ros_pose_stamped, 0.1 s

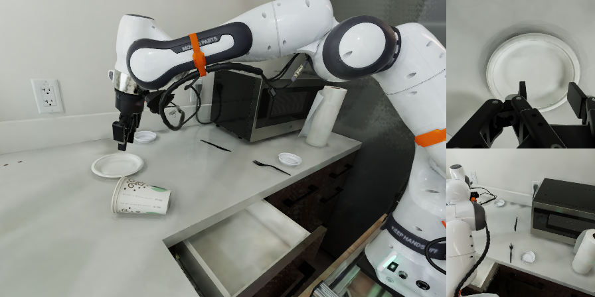R 625 514 99, 16 11 -98, -78 62 -5, 50. Camera -14 658 396, 70 -57 -42, -59 -80 11
pose: {position: {x: 0.6246, y: 0.5143, z: 0.0994}, orientation: {x: -0.436, y: 0.895, z: 0.018, w: 0.095}}
gripper: {position: 0.0500}

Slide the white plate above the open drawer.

pose: {position: {x: 0.6363, y: 0.5260, z: 0.0864}, orientation: {x: -0.447, y: 0.890, z: 0.038, w: 0.082}}
gripper: {position: 0.0497}
